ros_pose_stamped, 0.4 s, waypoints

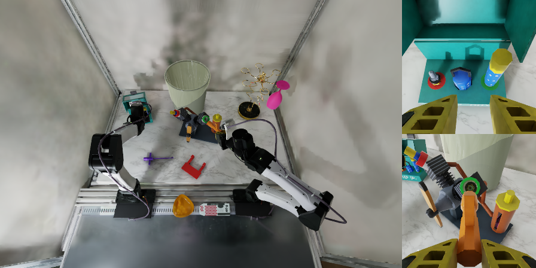R 246 -121 265, 79 44 -43, 48 -88 -3, 18. L 456 335 118, 77 25 -59, 30 -95 -1, 27. Camera -172 -11 952, 51 -2 -86, 0 -100 2
right_pose: {position: {x: 0.2455, y: -0.1209, z: 0.2651}, orientation: {x: -0.821, y: -0.201, z: -0.514, w: 0.144}}
right_gripper: {position: 0.0177}
left_pose: {position: {x: 0.4562, y: 0.3347, z: 0.1182}, orientation: {x: -0.880, y: -0.133, z: -0.449, w: 0.075}}
left_gripper: {position: 0.0267}

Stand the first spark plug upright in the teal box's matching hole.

right_pose: {position: {x: 0.2455, y: -0.1209, z: 0.2651}, orientation: {x: -0.821, y: -0.200, z: -0.515, w: 0.146}}
right_gripper: {position: 0.0000}
left_pose: {position: {x: 0.4621, y: 0.3187, z: 0.1342}, orientation: {x: -0.874, y: -0.135, z: -0.460, w: 0.074}}
left_gripper: {position: 0.0270}
